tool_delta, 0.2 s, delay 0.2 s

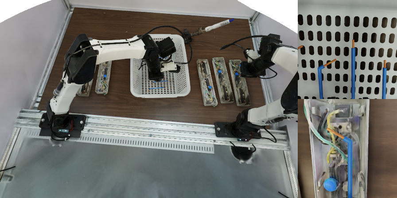R 477 725 450, 2 98 22, 100 -1 -4, 3. L 54 736 437, 22 98 2, 6 0 -100, 25. Camera 776, 1 92 40, 100 -1 0

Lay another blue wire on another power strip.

R495497508500500499497 L493504520499497499499
